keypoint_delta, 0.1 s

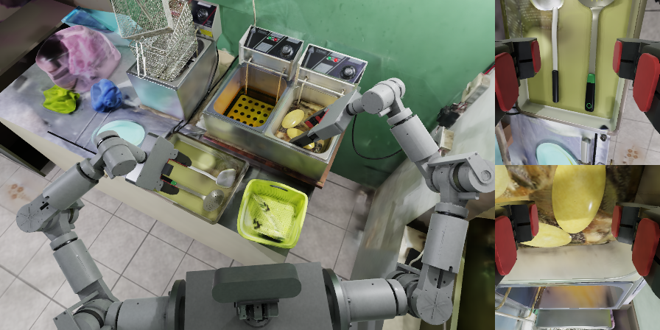R 213 992 678, -40 87 28, -57 0 -82, 106. L -296 1048 508, 18 96 23, -44 29 -85, 106. Camera 1239, -1 88 47, 100 2 0

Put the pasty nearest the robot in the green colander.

R496520502514504501502504498 L500500500498501497502499504
